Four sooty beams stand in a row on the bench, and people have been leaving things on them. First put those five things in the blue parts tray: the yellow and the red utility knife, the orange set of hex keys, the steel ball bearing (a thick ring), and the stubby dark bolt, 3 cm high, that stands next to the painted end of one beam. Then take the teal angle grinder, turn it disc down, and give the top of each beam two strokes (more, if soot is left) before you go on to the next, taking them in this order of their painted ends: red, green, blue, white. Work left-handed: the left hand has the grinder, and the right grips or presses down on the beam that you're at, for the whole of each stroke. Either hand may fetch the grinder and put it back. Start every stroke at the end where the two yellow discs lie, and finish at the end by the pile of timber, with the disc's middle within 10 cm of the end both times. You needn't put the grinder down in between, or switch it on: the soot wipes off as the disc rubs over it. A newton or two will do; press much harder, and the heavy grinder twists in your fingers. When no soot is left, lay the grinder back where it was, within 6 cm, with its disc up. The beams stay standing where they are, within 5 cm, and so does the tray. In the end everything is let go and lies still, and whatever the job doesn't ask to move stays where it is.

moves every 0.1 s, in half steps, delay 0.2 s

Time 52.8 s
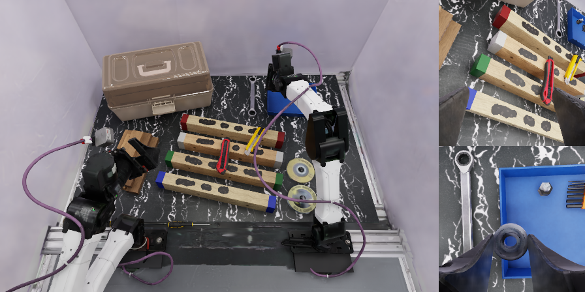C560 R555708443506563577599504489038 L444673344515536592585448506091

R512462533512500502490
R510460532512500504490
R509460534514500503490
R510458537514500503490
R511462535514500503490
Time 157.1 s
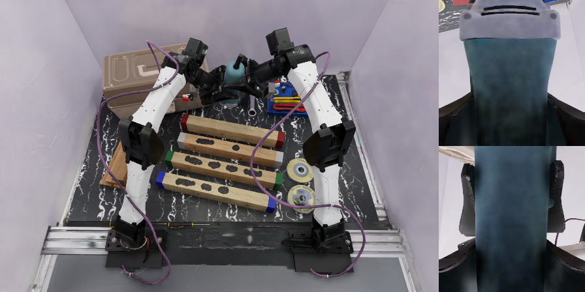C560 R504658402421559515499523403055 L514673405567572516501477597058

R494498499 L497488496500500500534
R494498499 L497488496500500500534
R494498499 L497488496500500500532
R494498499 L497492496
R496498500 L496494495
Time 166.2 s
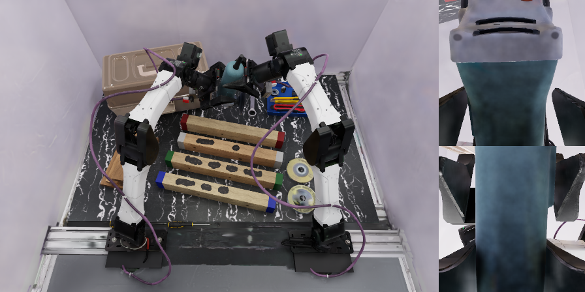C560 R503659404418555514500525403055 L512676408574565517500475597091

L500500500501500498460
L499498502503500499460
L499498502503500499460
L499498502503498499460
L499496502
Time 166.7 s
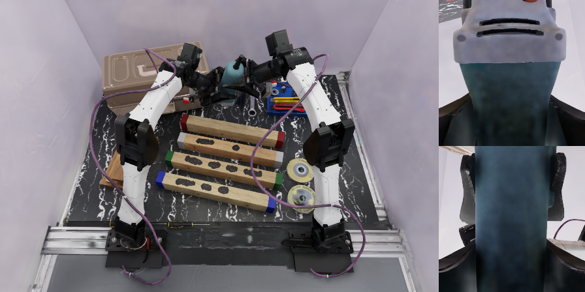C560 R503659404418556514500525403055 L512676407575564516500476597059

R498496499 L497496501
R496494498 L495494502
R496492498 L495494502
R496492498 L496492503
R498492499 L497492501
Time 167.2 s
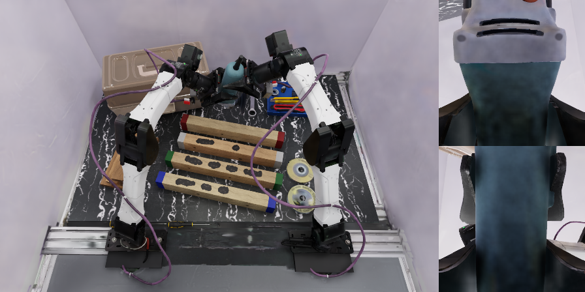C560 R503660404419557514500525403055 L513677407576563515500476597059

R496494498 L497494501
R498494499 L497494501
R497494501 L497494501
R498494499 L500494500
R498494499 L500494500
R498496499 L500496500
R498496499 L499496502
R502522501493502496490 L504468500508504493490
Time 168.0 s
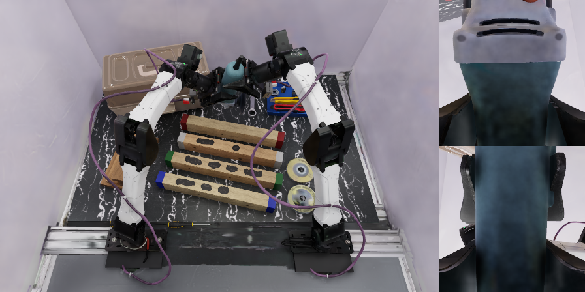C560 R503660403419557514500525403055 L513676407575564516500475597059

R506544501485504490490 L510446498514506487490
R510560503481506485490 L514430499518508482490
R510564503479506484490 L513428500520508483490
R510562503479506484490 L513428500520508483490
R510562503479506484490 L513430500520508483490
R510564503479506484490 L511432501518508482490
R510568503478506486490 L512434499518508482490
R509568505478506486490 L511436501517508484490
R509566505480506487490 L513436500517508484490
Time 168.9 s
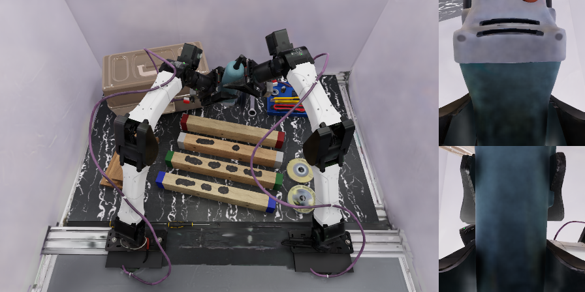C560 R503659403419557515500525403055 L513675407575564517500475597059

R507566504480506487490 L513436500517508484490
R510566503480506487490 L513436500517508484490
R510564503481506485490 L512438502517508484490
R509564505481506485490 L512440502518508482490
R510564503481506485490 L514442503518508482490
R510564503482506486490 L515442501518508482490
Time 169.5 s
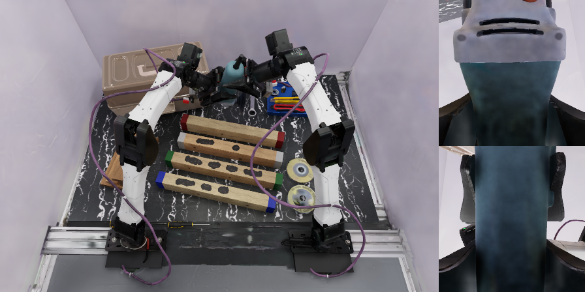C560 R503659403419556514500525403055 L512675407574565517500475597059

R508552502486504488490 L512454502515506485490
R505540503489502492490 L510464503513504489490
R506536501489502492490 L510462503513504489490
R506538501489502492490 L510462503513504489490
R504528502492502494490 L508470502509504491490
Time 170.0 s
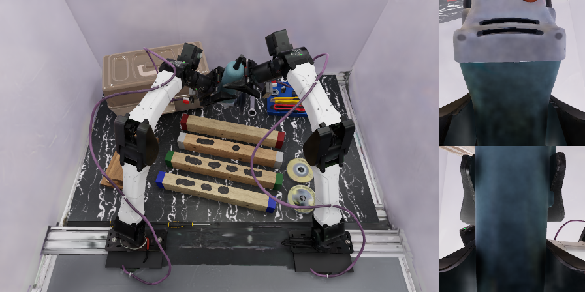C560 R503659403419556515500525403055 L512676407574565516500476597059

R502522501496500495490 L505478503508502493490
R502520501495500497490 L505480503508502493490
R502520501495500497490 L505478503508502493490
R502520501495500497490 L505478503508502493490
R502520501496500495490 L505480503508502493490
R502520501495500497490 L505478503508502493490
R500514500496500498490 L503484504505502494490
R500508500500498500490 L503492504504500497490
R497502501501498503490 L501496503
R497496501503496504490 L502502501500500500490
R496494498
R496494498
R498494499
R496494498
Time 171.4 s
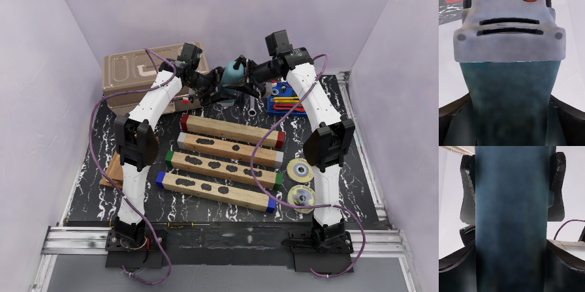C560 R503659403418556514500525403055 L512676407574565517500475597059

R496494498
R498494499
R498494499
R498494499
R496494498
R498494499
R498494499
R498494499
R496494498
R496494498
R496494498
R498494499503498504538
R498494499503498504538
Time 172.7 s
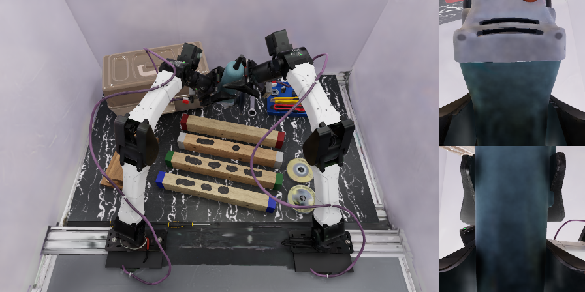C560 R503659404418556514500525403055 L512676407574565517500475597059

R498496499502498501535
R503508506503504495500
R506514510503508490500 L500494500
R506522510498508490500 L499490497
R506522510498508490500 L499492497
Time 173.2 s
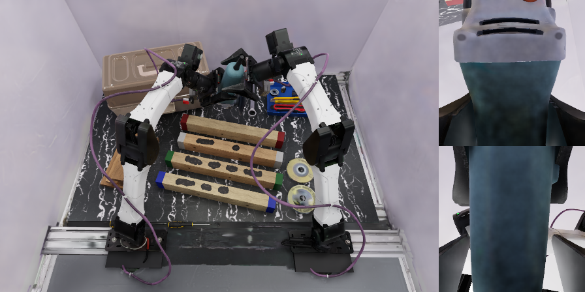C560 R502656402414551511503526404091 L512677407574566516500476597059

R519524510498508490500 L495490497
R532524508497506492500 L490490497
R560522507498504495500 L482488495504502500490
R581512504 L474488493
R583504501 L471488494504504502490
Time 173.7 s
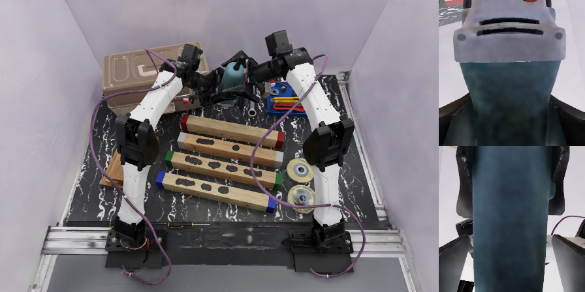C560 R503660403417554512502525403091 L512677407574566516500476597059

R583484489504498502500 L471490487508510506490
R576468477505492503500 L470492480514516512490
R560462468514484503487 L477496470519524519490
R544460464522478500487 L486498466525532525490
R531478467534472500490 L491504466527534530490
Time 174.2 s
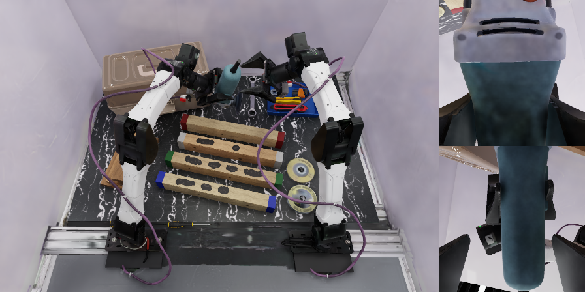C560 R519664408419557516499526404090 L510678407573567516506470595059

R522502466539466498500 L493520467530536534490
R521520468543464496500 L494540465525534538490
R525526470546464495500 L493556458521534542490
R526518473552464496500 L493560458517534545490
R525508475556464496500 L489558460519534546490
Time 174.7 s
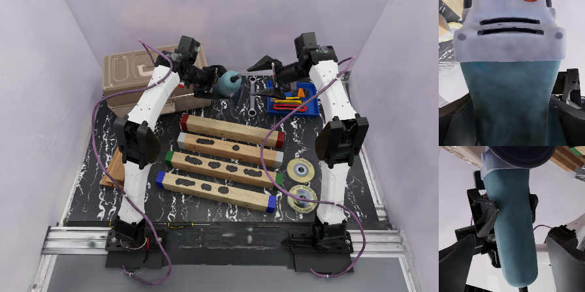C560 R525666405419557514515543411079 L509673404569570518529450582059

R525500475560464498500 L485550465521532545490
R522500475563462497500 L480546465524532544490
R524504476561462496500 L477544463523530546490
R523506478561462496500 L476544465525530547490
R525510479560464498500 L477544467527530548490
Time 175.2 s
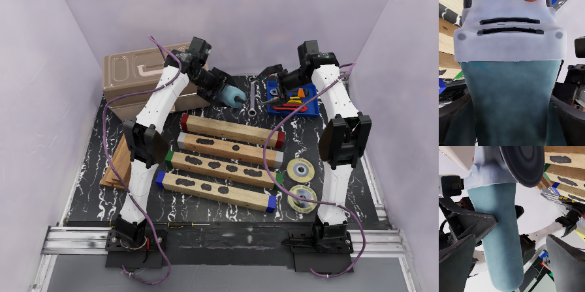C560 R529674402420558514534564431079 L512678399560578517555444562059

R525510479560464498500 L476544469527530548490
R525508479560464498500 L471540469529528549490
R523504483563464497500 L467538469529528549490
R523506483563462497500 L462536469530526550490
R523508483563462497500 L458526469535526550490
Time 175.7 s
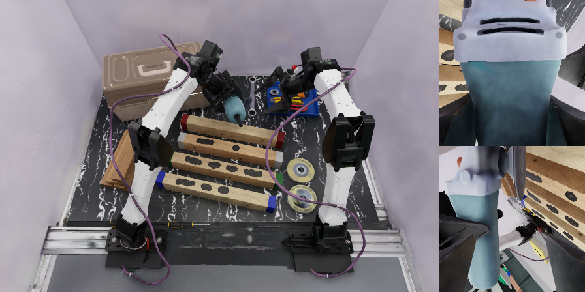C560 R534682399420558515549578460079 L514683394551584519575445536059

R522508484561462496500 L457506470541526546490
R523510483560464498500 L455484474546526545490
R523510483560464498500 L455470478551526540490
R523510483560464498500 L455466483553526541490
R523508487563462497500 L451474486552526543490
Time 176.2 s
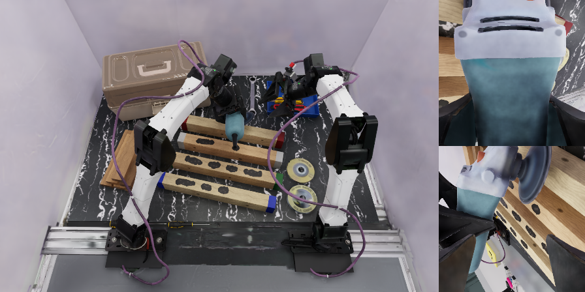C560 R538689397420558516558581495079 L515693387540590519590458510059

R522508489563462497500 L449484489553524546490
R520510488563462497500 L447494493552522548490
R521512486560462498500 L444498495553520550490
R521512486560462498500 L444494500554518549490
R520510488560462498500 L444486507557516546490
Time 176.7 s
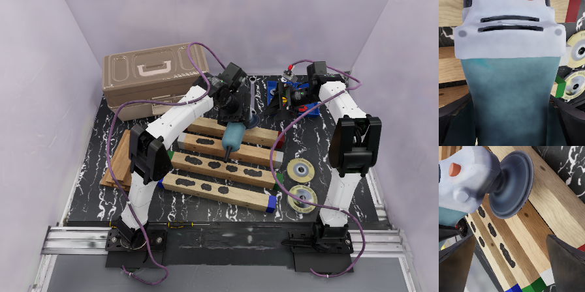C560 R543696394420557518560574531079 L517693381537589528593469479059

R520512488562464499500 L442476517554510540490
R520510488562464499500 L440468525549502535490
R519510490562464499500 L439462534543492530490
R518508491562462499500 L439462538539486525490
R518510491560462498500 L435464538534482525490
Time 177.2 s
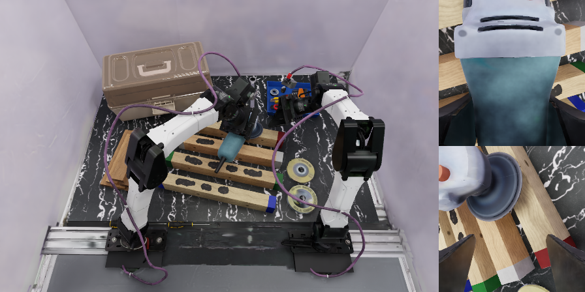C560 R548704391420556518554557562079 L518697375534588533588483456059

R517512489560462498500 L434468535533480524490
R517512489557464499500 L431468532530478525490
R515508490555466499500 L432468530529478522490
R508500493546472502500 L436468532529478522490
R505496494541476504500 L444470534527480521490
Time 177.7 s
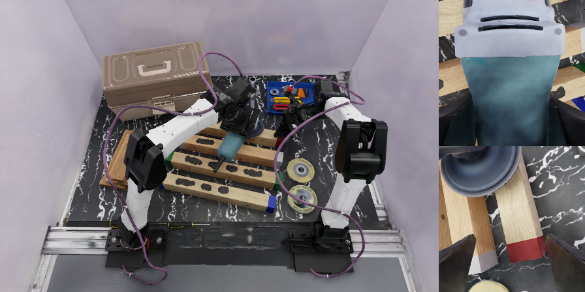C560 R552711390419556519541532585079 L518696376533587536587486454059

R504492493534478504500 L455480535524480519490
R504490493531480505500 L461496536519482519490
R502490492529482504500 L465510531515484519490
R498490490520486506500 L472514528511486517490
R498490487520488506500 L476514524510488516490
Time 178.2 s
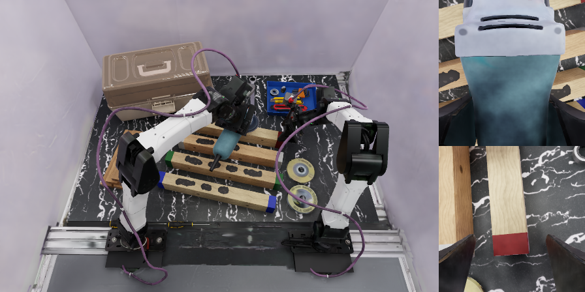C560 R555714390418555519530512595079 L514691377531585543589490456059

R498488490520488506500 L479512518509490514490
R498488490514490507500 L483512516507492513490
R496484491509492509500 L486514513503494511490
R495480493506496510500 L490514511503494508490
R493480492503498511500 L495514506500496504490
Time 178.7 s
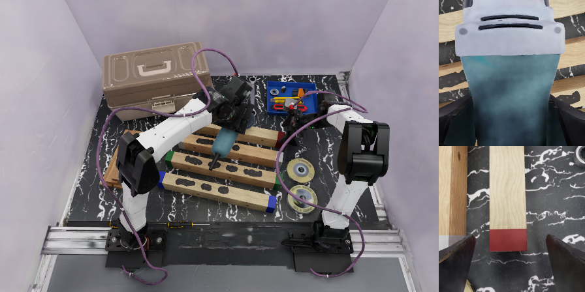C560 R556716389418555519524502597079 L512690379525584548591496459059

R493480492502498510500 L498512504
R492480489499498511500 L501512503
R494482490500498509500 L502512501
R494486490499498506500 L502512501
R496492491 L502512501
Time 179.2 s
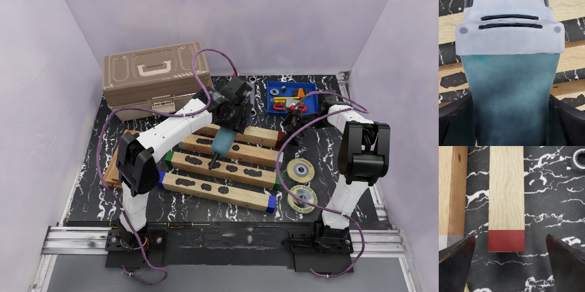C560 R556715389417552520523500597079 L511690380523584550592499460059

R497500492 L502510501
R499504493 L503508499
R500506496
R501506498
R500506500
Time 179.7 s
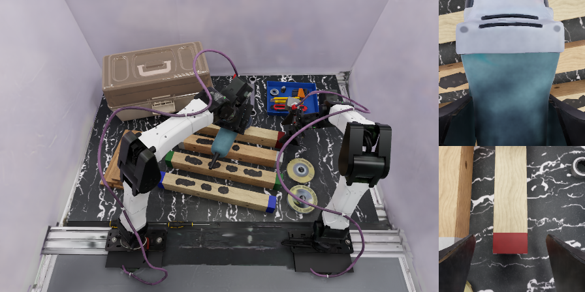C560 R555713388416550519522500597079 L511692380522584549592499460059

R502504501
R502504501
R502504501
R501504503
R501504503 L501496503
R501504503 L502496501
R501504503 L502496501
L502496501
R502514505 L529506497504502497490
R503524508503502499500 L555518490508502497490
R502534513505502498500 L580528486512504495490
R502536513 L579528487510504494490
R502538513 L589532486505504494490
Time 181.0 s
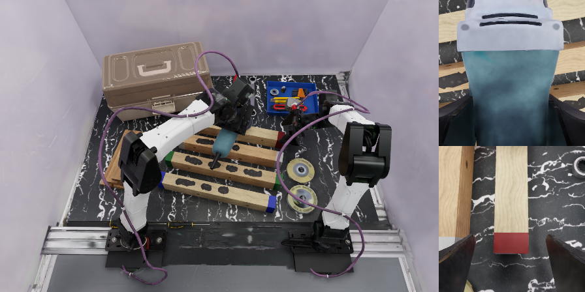C560 R555714388416550519522500598079 L512693379521584550592500461059

R503542511 L585532488
R503548508 L588526492504500497490
R502544505 L567506506506498497490
R502550505498500499500 L559484508510496494490
R501556503498500499500 L553468507511496492490
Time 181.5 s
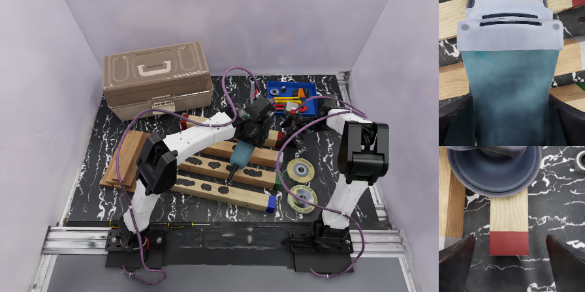C560 R555718388416550520522498597079 L527703373524584548590500456059

R501546498496500500500 L539470507509496496490
R500530496494502499500 L524474506508496497490
R500512500 L507476504
R501506503 L496474507504496500490
R501506503500502500460 L496472512507496499490
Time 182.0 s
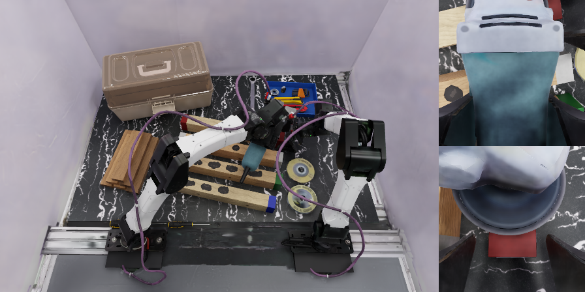C560 R555725388416550519522501598079 L537705373526583550590498456059

R503506504500502500460 L500470513508496497490
R501506503500500500460 L498464512511498492490
R502506501498500499460 L496458512512498486490
R501506503498500499460 L491472509509500487490
R502506501498500499460 L486480504508502489490
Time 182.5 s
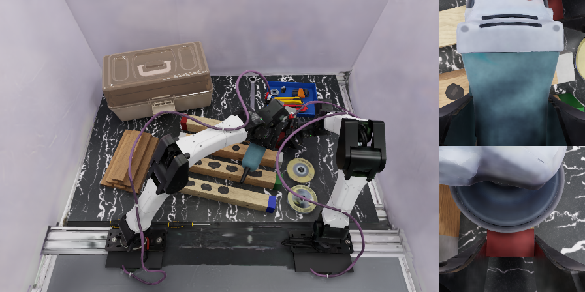C560 R555725388416550519522500598044 L537705373525583551590499457059

R502508501 L479478500506502492490
R502508501 L477476501504502493490
R502508501 L470480502502504496490
R502508501 L463486501499504497490
R502508501 L455484504499506497490
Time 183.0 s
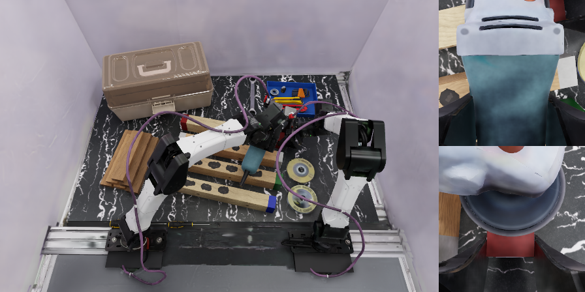C560 R555725388416550519522500598044 L537708373527581552590498457059

R502508501 L445484505498506499490
R502508501 L440482507498506499490
R502508501 L437482508
R502508501 L420486510
R502508501 L405490513
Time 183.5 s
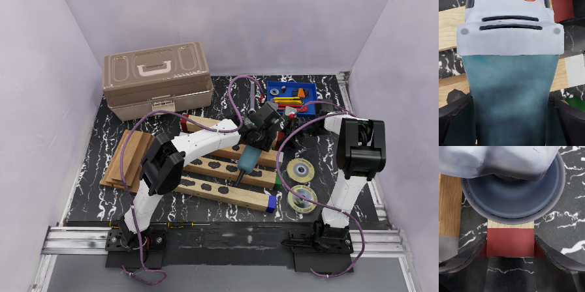C560 R555725388415549519522501597044 L533708374529581552590496456059

R502508501 L407492510497506496490
R502508501 L398496510
R502508501 L400500510496504498490
R502508501 L414500504496506498490
R502508501 L413504502495508497490
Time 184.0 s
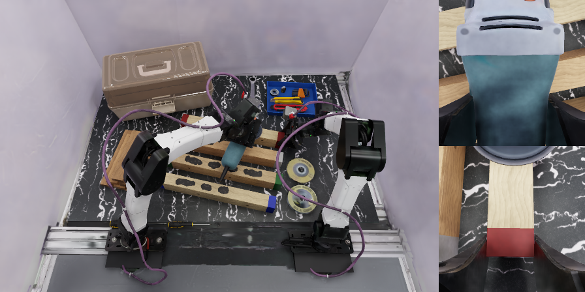C560 R555725388415549519522501597044 L518708378528581552591496458059

R502508501 L411506501495508497490
R502508501 L422508497496510495490
R502508501 L412510499495510497490
R504508502 L411512501493510496490
R504508502 L422514497494510495490
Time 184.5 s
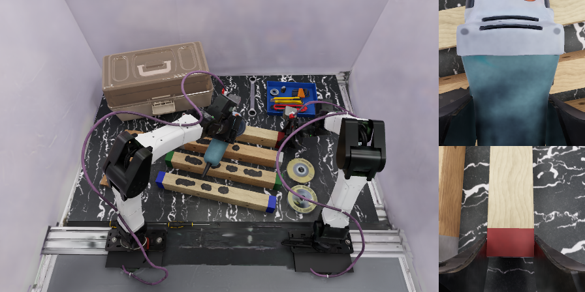C560 R555725388415549519522501597044 L503708382527580553591496460059

R504508502 L418514497493510496490
R502508501 L414516496494510495490
R502508501 L427516493492512494490
R502508501 L422518493492512494490
R504508502 L419518496492510494490
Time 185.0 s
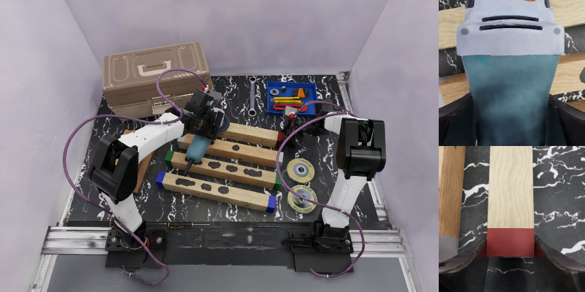C560 R555725388415549519522501597044 L487708386527580553592495461059

R504508502 L430518491493512492490
R504508502 L443522484490510493490
R504508502 L458524478488510493490
R504508502 L492494477493510492490
R502508501 L518466478496510491490
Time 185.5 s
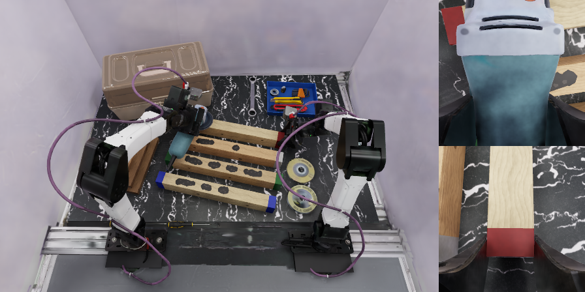C560 R555725388415549519522501597044 L471708390524580554593496464059

R502508501 L532448478498510490490
R502508501 L560444475495510493490
R504508502 L589440477495508493490
R504508502 L594444484497508489490
R504508502 L606446488499508488490
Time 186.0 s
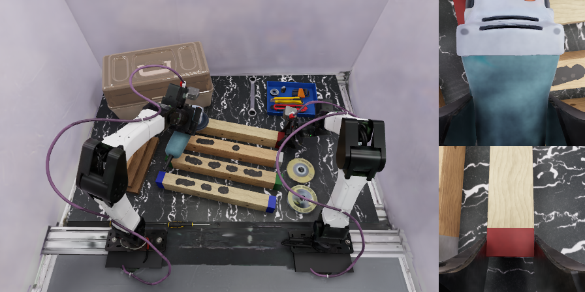C560 R555725388415549519522501597044 L470706388519583552594499466059

R504508502 L601460488498506490490
R504508502 L585476484496502495490
R504508502 L557490487495500497490
R504508502 L549494489495500497490
R504508502 L544492494
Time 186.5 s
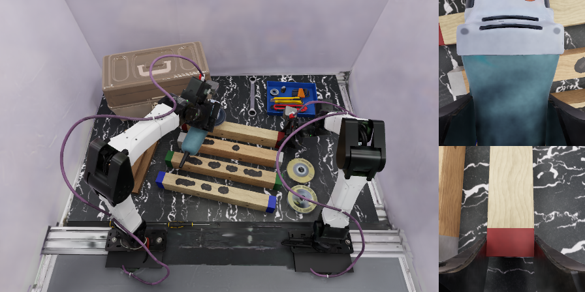C560 R555725388415549519522501597044 L487696385523581554593499463059

R504508502 L543486500499502497490
R502508501 L543482504
R502508501 L544482503503504495490
R504508502 L542484502501504494490
R504508502 L540488501500504496490
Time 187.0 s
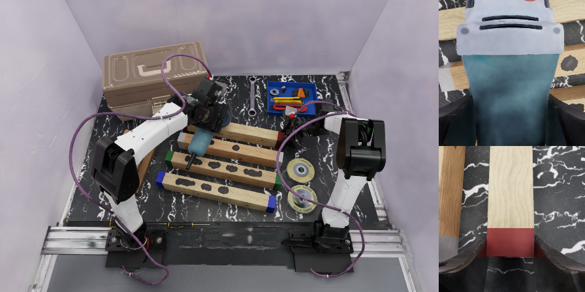C560 R555725388415549519522501597044 L491695383520583552593501464059

R504508502 L536492501
R504508502 L533494502
R504508502 L529494501
R504508502 L525494504
R504508502 L520494504
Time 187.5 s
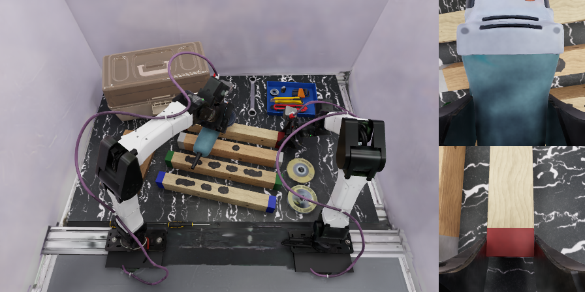C560 R555725388415549519522501597044 L496693382520582553593501463059

R504508502 L518496505
R504508502 L517496507
R504508502 L518496505502504496490
R504508502 L518496505501504494490
R504508502 L518496505501504494490
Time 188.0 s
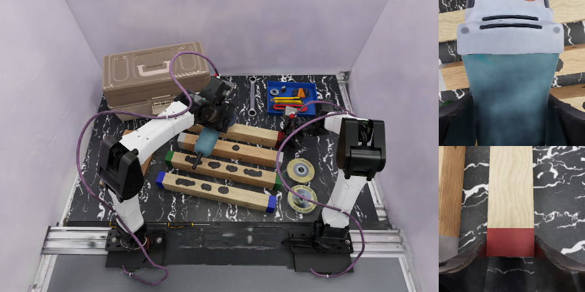C560 R555725388415549519522501597044 L496693382520583553593501463059

R504508502 L516496504501504494490
R504508502 L515496506503504495490
R504508502 L512496504
R504508502 L512496502
R504508502 L510496503
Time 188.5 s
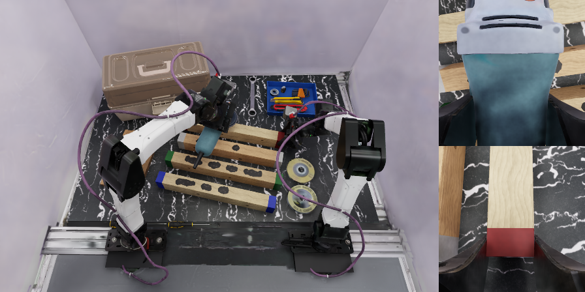C560 R555725388415549519522501597044 L497693382520583553593501463059

R504508502 L507496504
R504508502 L504496505
R504508502 L503496506
R504508502 L503496506
R504508502 L503496506
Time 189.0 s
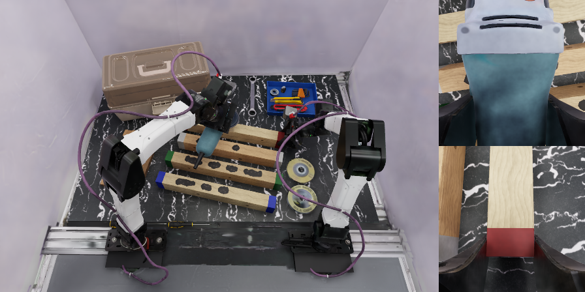C560 R555725388415549519522501597044 L498693382522583552592500462059

R504508502 L503496506
R504508502 L503496506
R504508502 L503496506
R504508502 L503496506
R504508502 L503496506
R504508502500502496535 L503496506
R504508502500502496535 L503496506
R504508502500502496533 L503496506
R499494502 L503496506
R496482503 L503496506
R496482500 L503496506
